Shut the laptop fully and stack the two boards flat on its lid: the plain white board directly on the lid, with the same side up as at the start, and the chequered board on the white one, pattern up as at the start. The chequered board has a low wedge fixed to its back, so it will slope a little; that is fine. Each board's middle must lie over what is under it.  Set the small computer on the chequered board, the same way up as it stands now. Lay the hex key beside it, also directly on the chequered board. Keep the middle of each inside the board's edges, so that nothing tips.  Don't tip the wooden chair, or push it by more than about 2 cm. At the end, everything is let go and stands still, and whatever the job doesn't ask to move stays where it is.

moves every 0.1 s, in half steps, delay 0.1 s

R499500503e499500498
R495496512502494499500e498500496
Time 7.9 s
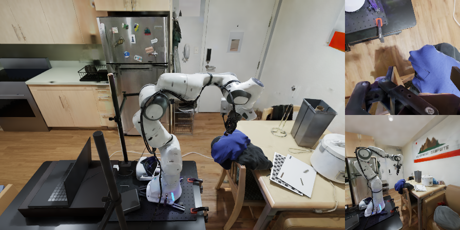C532 R581660453476595519527488595088e480589416

R488492524503486496500e496502491
R480486541504476496500e492502484
R470480556505466493500e491504478
R461472569509458491500e487504469
R447466578511450490500e485506461
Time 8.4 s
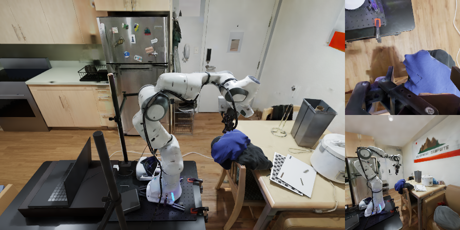C532 R577659461475595517513486598088e479589414

R435460584514442488500e484508454
R420454590516434487500e485508447
R405450592519428488500e487510439
R390448593520422490500e494510434
R376446591521418489500e502512428
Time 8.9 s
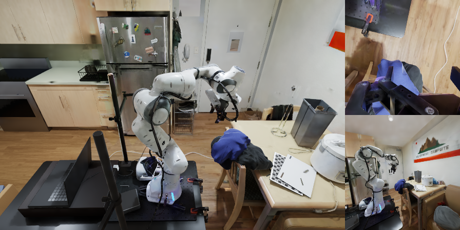C532 R563652480476596515471479593088e479590405

R362444585522412491500e511512425
R348442576523408493500e520514420
R338440566526404494500e531514419
R329438552527400495500e543516420
R323438540528398497500e554516424
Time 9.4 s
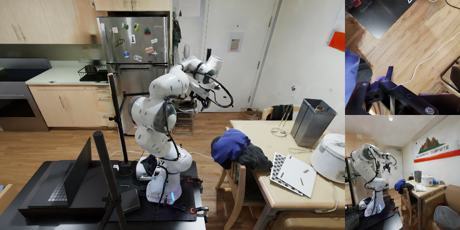C532 R535643498475596513423472557088e484592393

R318438524527396500500e564516427
R314438508528394502500e577518435
R315438492529394504500e587518441
R317438475528394506500e594518451
R323440459529394508500e600520459
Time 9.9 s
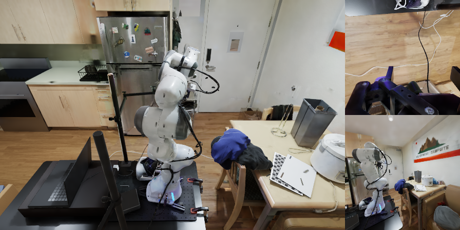C532 R496632502468594510406469485088e499595381

R332442446528396511500e604520470
R342444431526398512500e607520482
R353446422524400512500e609520494
R367448413523404515500e608520506
R380450408521406516500e604520515
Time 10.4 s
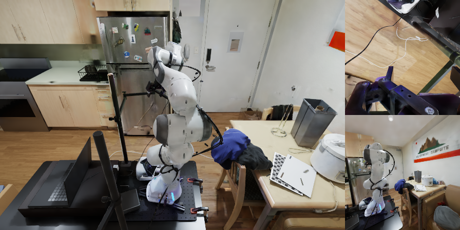C532 R468623492461592503432473432088e515598379

R394452405520412517500e599520524
R408456405519416515500e592518532
R421458405517422516500e586518537
R435462410514428515500e576516540
R448466414512434514500e568516542
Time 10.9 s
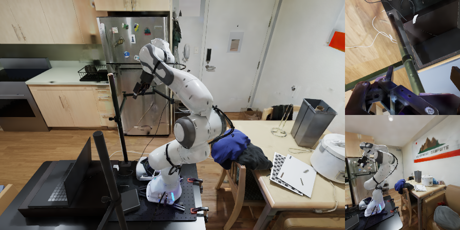C532 R448616476455589492477480405088e532600384

R460470424510440515500e558514540
R469474433507448514500e550512537
R478476444505458511500e539510532
R486480454503466510500e530508525
R495484467502476508500e520506517
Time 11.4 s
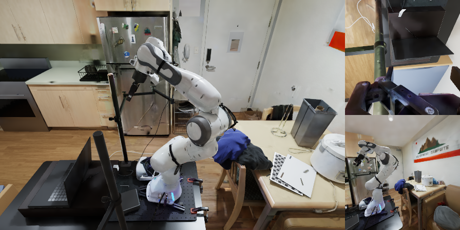C532 R440613464453587483508485401088e540602390

R501488479501484506500e513504509
R506490486500490504500
R506492490497494504500
R506492490497494504500
R506492490497494504500
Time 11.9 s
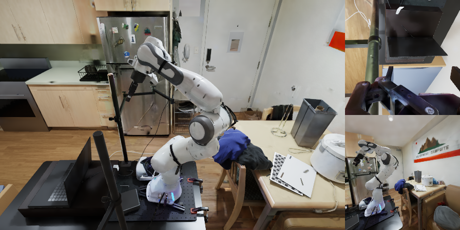C532 R440612463453586482512486402088e542603392

R505492493
R504494494
R501498497
hold
hold
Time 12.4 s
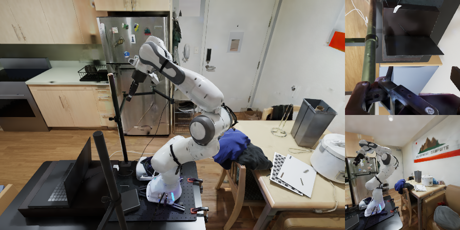C532 R441611462452586480515486402088e542603392

hold
R484522490501502497494
R469542482503502496494
R451564473503504496487
R438578471505506497491
R436584470505510497494
R455562478506510499500
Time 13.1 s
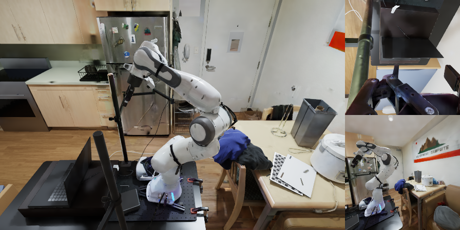C532 R433620457455587480516486402073e542603391

R458562479506512499491
R455564478507512501491
R449574474507512501494
R461560480506512499500
R459564480506512499491
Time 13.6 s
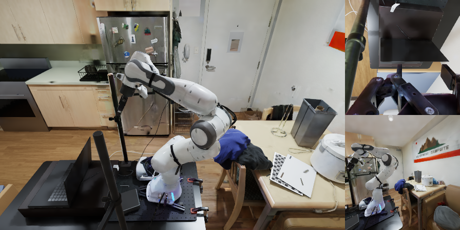C532 R425631452457588482515488402064e542604389

R456564480506512499491
R447574475506512499493
R459560480504512500500
R457562481506512499491
R454564480507512501491
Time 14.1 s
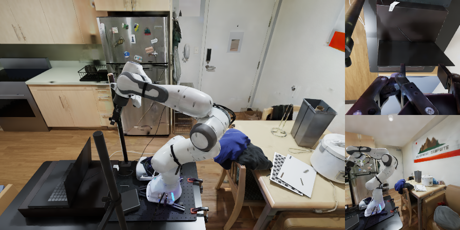C532 R418641448458589485513489401051e541604387

R445574476506512499494
R458560483504510500500
R455564482506510499491
R452566484506510499491
R443574480506510499493
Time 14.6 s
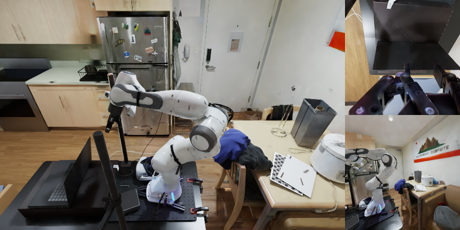C532 R410651443458590488511492401035e539603387

R454560485505510497500
R454564485505510497491
R451566482505510497491e462482496
R445574479506510499494e454478498
R457560486506510499500
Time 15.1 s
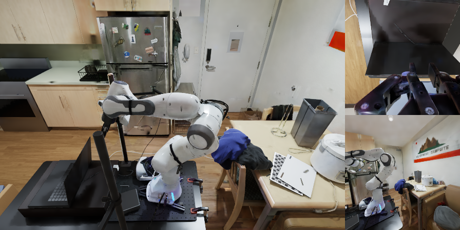C532 R401662437459591490509493401026e534600389

R456564488505510497491
R453566490505510497491
R445574485505510497493
R456560488506510499500
R454564485505508497491
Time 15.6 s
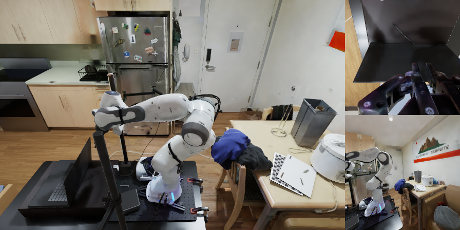C532 R393674433461592493507495400017e527596390

R452566484506508499491
R445574479506508499494e429476511
R456560484504508500500e441482507
R450558485505508497494
R441554489505510497494
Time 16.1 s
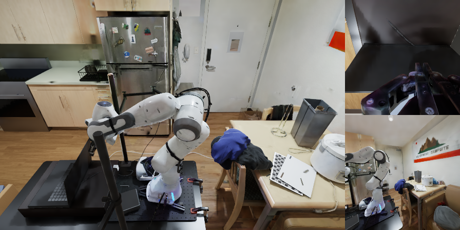C532 R385684428462592495506497400006e517592394

R436548489506508499495
R419534494504506500500
R405520498504506500500
R413508506504506500500
R405500507
